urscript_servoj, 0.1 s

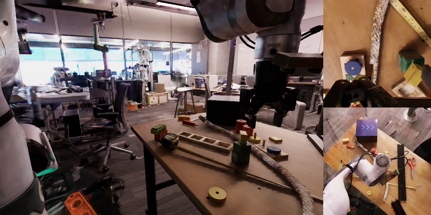R joints -11 11 -7 -123 3 133 -78, 536 -169 119, 0 2 -100, -84 54 2, 65. Camera 69 -308 265, 62 75 -22, 77 -64 -3
servoj([-0.1925, 0.1886, -0.1244, -2.1404, 0.0526, 2.3233, -1.3565])
rq_move(51)

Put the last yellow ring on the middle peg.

servoj([-0.2140, -0.1186, -0.1538, -2.5374, -0.0366, 2.4550, -1.3803])
rq_move(52)
